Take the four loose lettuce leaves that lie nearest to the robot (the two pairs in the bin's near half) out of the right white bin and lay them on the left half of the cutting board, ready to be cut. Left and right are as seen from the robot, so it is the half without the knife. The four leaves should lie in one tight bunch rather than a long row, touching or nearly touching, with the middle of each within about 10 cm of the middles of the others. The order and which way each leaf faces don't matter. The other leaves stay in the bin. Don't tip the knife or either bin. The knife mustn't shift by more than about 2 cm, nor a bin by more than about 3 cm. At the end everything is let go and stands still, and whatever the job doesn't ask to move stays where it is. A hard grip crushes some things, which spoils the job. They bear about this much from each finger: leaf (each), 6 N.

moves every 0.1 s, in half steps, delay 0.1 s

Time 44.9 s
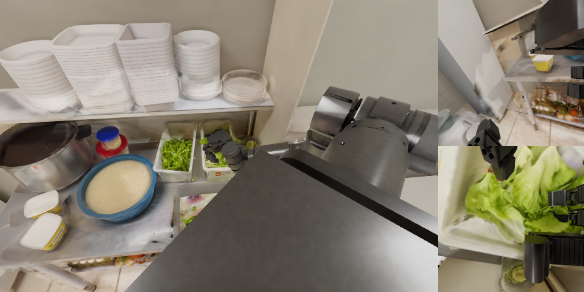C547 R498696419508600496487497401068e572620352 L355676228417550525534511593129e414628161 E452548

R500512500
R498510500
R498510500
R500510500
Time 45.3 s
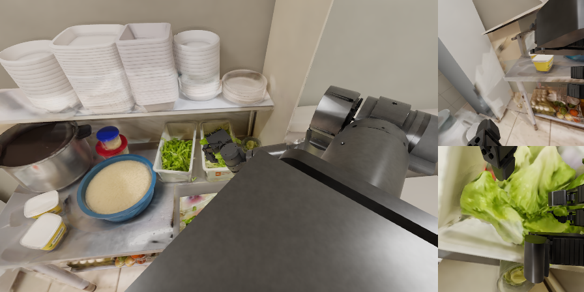C547 R498697420508600497488498401067e570621351 L355676228417550525534511593129e414628161 E452548

R500508498
R500510498
R500508498
R500508498
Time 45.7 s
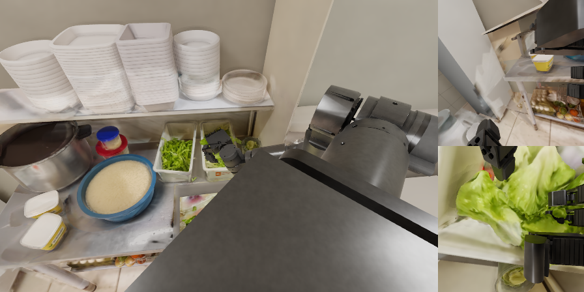C547 R498698420508600498488499401066e569621351 L355676228417550525534511593129e414628161 E452548

R498510496
R500508496
R498508494
R498506496
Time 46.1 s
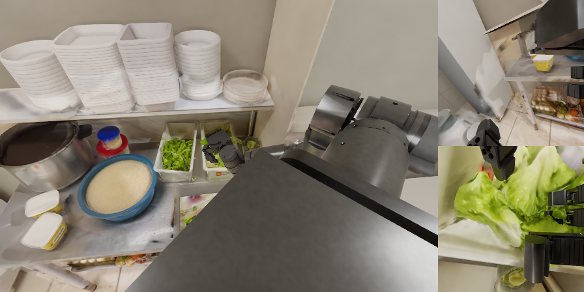C547 R498698420508600498488499401065e569621351 L355676228417550525534511593129e414628161 E452548

R500508496
R500508498
R500508498
R500510496
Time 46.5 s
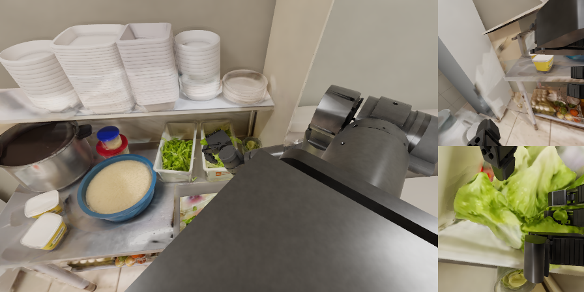C547 R497699421508600499488500401064e568621350 L355676228417550525534511593129e414628161 E452548

R500510496
R502512496
R502510496
hold
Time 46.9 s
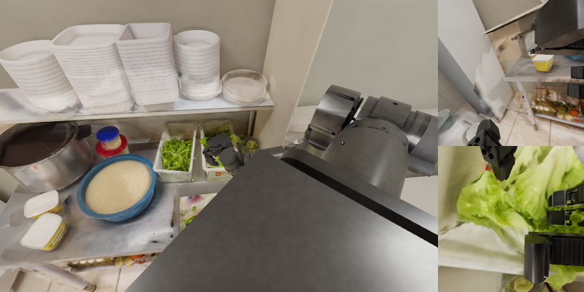C547 R498702419508600496487497401067e568622350 L355676229417550525534511593129e414628161 E452548

hold
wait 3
R500500500500500500495
R500500500500500500495
R500500500500500500493
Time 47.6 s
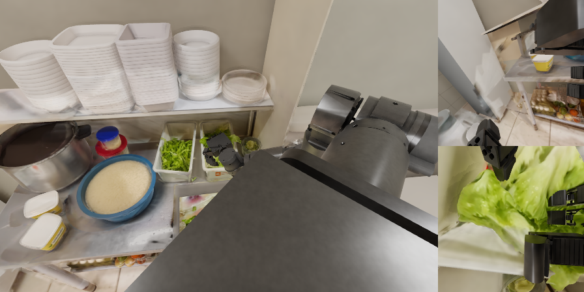C547 R498702419508600496487497401062e568622350 L355676228417550525534511593129e414628161 E452548

R502500500500502500495
R500500500500500500496
R500500500500500500493
R502500500500500500506
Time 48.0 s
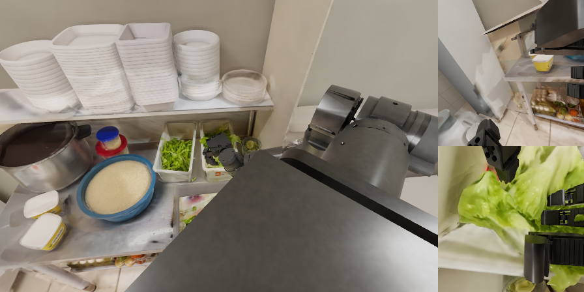C547 R498702418508600496487497401048e567622350 L355676228417550525534511593129e414628161 E452548

R500502500500500500506
hold
R500500500498500500506
R500498500500500500506
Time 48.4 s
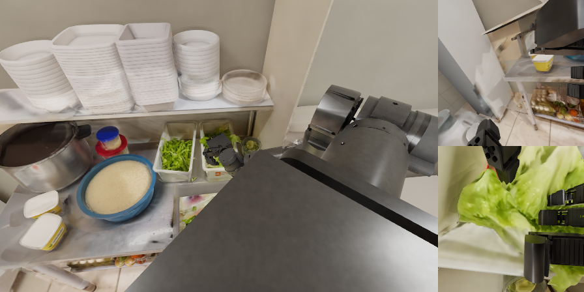C547 R498703418508600495487496401049e568622350 L355676228417550525534511593129e414628161 E452548

R500500500500500500506
R500490500500500500505
R500480500
R500476500
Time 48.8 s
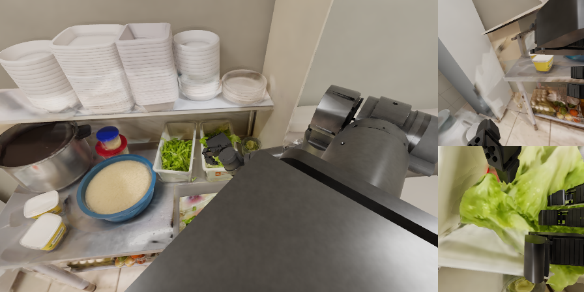C547 R497700418508600496488497401049e569622350 L355676228417550525534511593129e414628161 E452548

R500474500500500500505
R500472500500500500505
R500474500
R500472500
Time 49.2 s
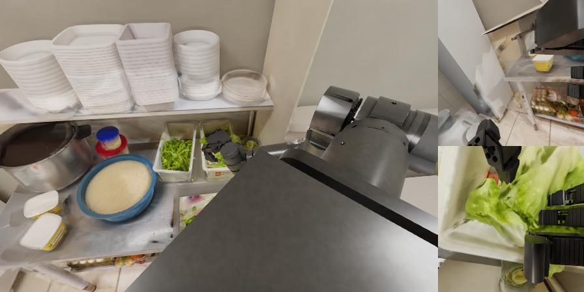C547 R497695418508600496488497401049e572620352 L355676228417550525534511593129e414628161 E452548

R500480500
R502482498
R502476492
R500472492
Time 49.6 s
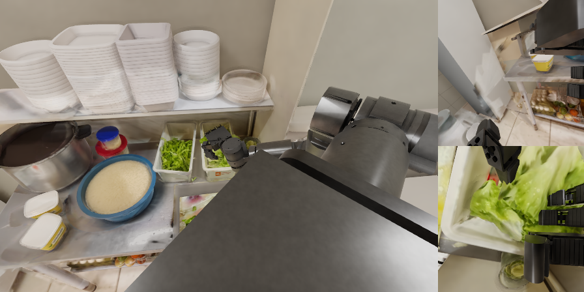C547 R498689418508600496488497401049e574619353 L355676228417550525534511593129e414628161 E452548

R500474494
R500476494
R503478488
R503480482
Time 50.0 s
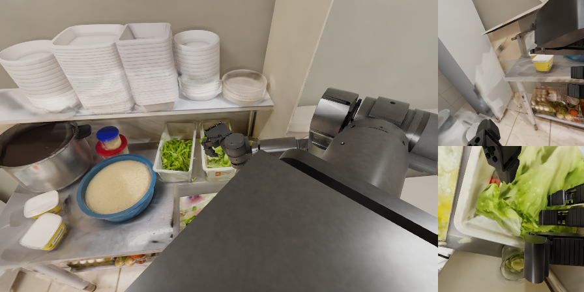C547 R498684416508600496487497401049e577618354 L355676228417550525534511593129e414628161 E452548

R503480482
R501480482
R501484484
R501482488
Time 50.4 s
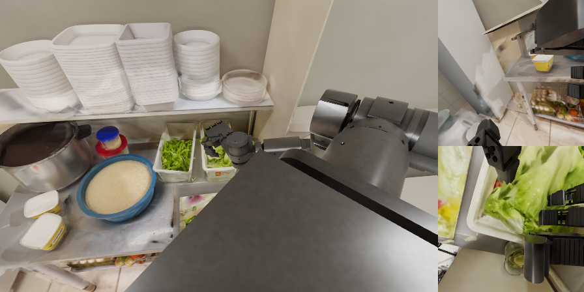C547 R498680413507600496487497401049e579618354 L355676228417550525534511593129e414628161 E452548

R503476490
R501474490
R500484492
R500496496
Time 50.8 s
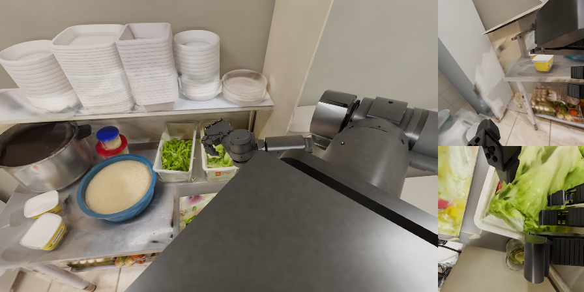C547 R499675411507600496487497401049e581617354 L355676228417550525534511593129e414628161 E452548

hold
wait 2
R501502480500498498500e502502496
R506502426502494496500e513510483
R515500371504492496500e524518467
